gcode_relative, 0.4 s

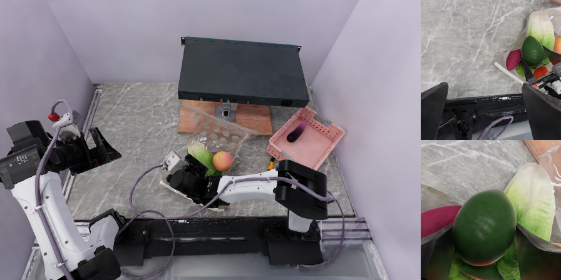R 215 67 80, 77 37 -52, 61 -67 42, 66. L 175 304 260, 64 -27 -72, 11 -90 43, 88. Camera -122 9 855, 52 -3 -86, -2 -100 2

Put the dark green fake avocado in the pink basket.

T1 G91 G1 X-0.6 Y-0.1 Z2.4 A0.1 B-0.1 C-0.1 S25.5
T2 G91 G1 X0.0 Y0.0 Z0.0 A0.0 B0.0 C0.0 S88.2
